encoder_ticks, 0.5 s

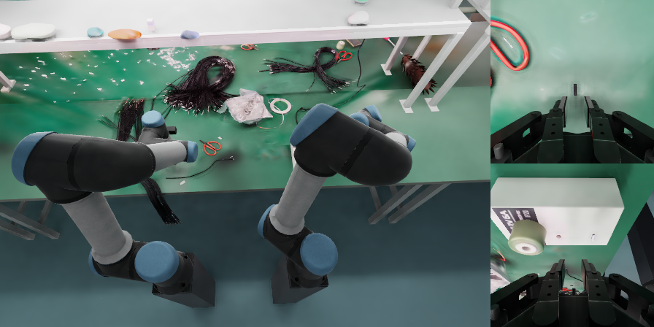R joints -222 -76 113 -94 -57 40, 467 -314 129, 2 71 -70, -100 3 0, 22. L joints -190 -75 124 -140 -90 -8, 481 301 42, 0 0 -100, -3 -100 0, 22. Camera -182 -23 1049, 53 -1 -85, -4 -100 -1
-479,1186,3329,983,1396,2498,22,-112,1200,3464,459,1024,1952,22

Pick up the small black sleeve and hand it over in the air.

-479,1185,3329,983,1396,2498,22,-112,1214,3467,442,1026,1951,22
